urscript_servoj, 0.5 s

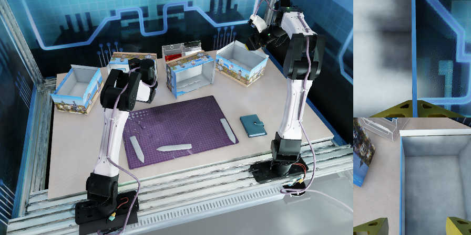R joints -18 117 112 -54 -30 -41, 500 -382 203, 57 34 -74, 51 -86 0, 43. L joints -27 138 85 54 -46 -90, 591 135 142, 95 31 1, -1 1 100, 2. Camera -438 176 856, 67 -16 -73, -24 -97 -1
servoj([-0.3224, 2.0370, 1.9513, -0.9486, -0.5297, -0.7118]) # right
rq_move(137) # right
servoj([-0.4684, 2.4036, 1.4797, 0.9484, -0.7989, -1.5778]) # left
rq_move(250) # left

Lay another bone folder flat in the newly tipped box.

rq_move(134) # right
servoj([-0.4687, 2.4036, 1.4797, 0.9475, -0.7990, -1.5779]) # left
rq_move(37) # left
